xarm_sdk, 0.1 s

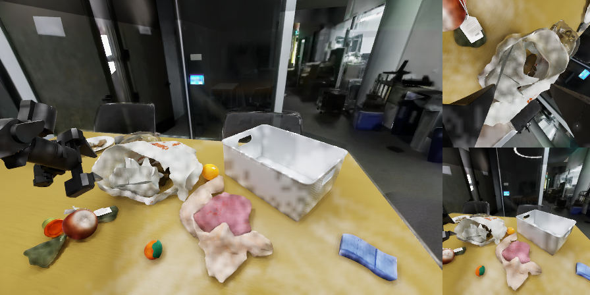R 408 207 183, 67 13 -73, 49 66 58, 78. Camera 118 -322 480, 82 33 -46, 36 -93 -3
arm.set_servo_cartesian([407.6, 206.8, 183.4, 141.6, 22.2, 126.6])
arm.set_gripper_position(766)

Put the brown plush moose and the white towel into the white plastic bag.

arm.set_servo_cartesian([406.1, 207.1, 188.1, 140.7, 22.2, 126.4])
arm.set_gripper_position(787)
